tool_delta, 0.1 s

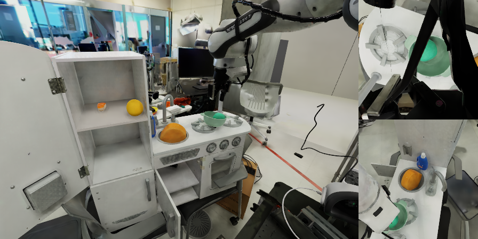R 188 273 777, -3 100 7, -77 2 -64, 69. Camera 426, 0 43 90, 100 0 0

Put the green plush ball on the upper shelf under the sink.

R502497518498503471501
